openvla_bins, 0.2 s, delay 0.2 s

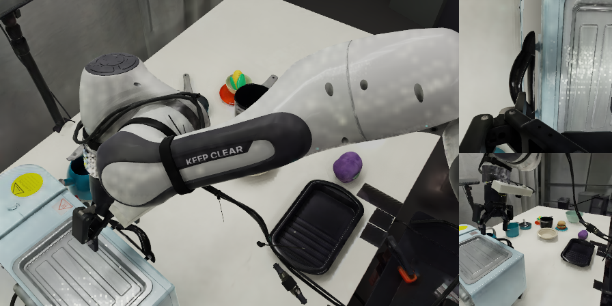R -204 145 785, -15 76 63, -62 42 -66, 88. Camera 947, 0 -63 -78

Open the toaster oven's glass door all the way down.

127 131 131 128 128 128 255
